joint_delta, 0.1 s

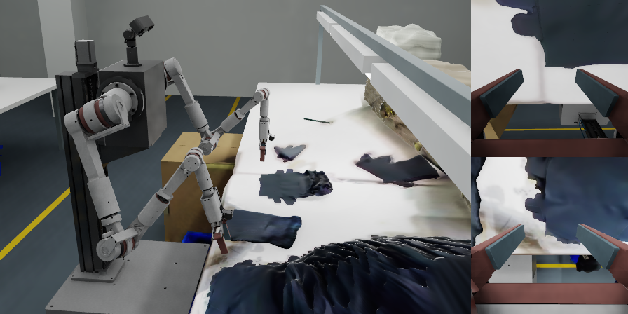R joints 113 -70 -83 -118 21 125 2, 397 -409 89, 29 -2 -96, 2 -100 3, 78. L joints -113 -85 102 -112 -12 134 -18, 469 407 92, -1 0 -100, -1 -100 0, 78. Camera 563 -1713 872, -10 93 -34, 99 11 0

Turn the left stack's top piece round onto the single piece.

R500500500500500501500500 L499498501504503497498500
